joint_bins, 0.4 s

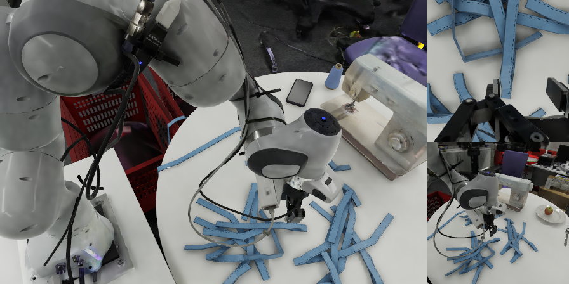R joints -15 18 -8 -130 4 148 1, 497 -208 114, 0 0 -100, 45 89 0, 59. Camera 144 -432 843, 31 55 -77, 87 -49 0

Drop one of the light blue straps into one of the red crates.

124 139 130 134 132 132 125 174
